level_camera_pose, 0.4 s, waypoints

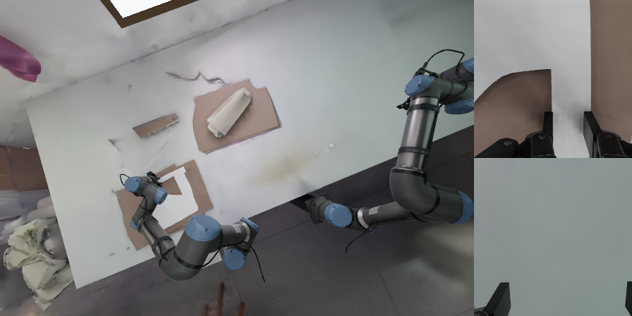R 843 921 373, 0 100 0, 55 0 84, 88. L -497 1208 -48, 0 100 0, -48 -1 88, 26. Camera 1238, 0 100 8, 100 0 0
R711730343500600500555500584088 L376802238500600500452499588026

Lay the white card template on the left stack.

L376803238500600500452500588000
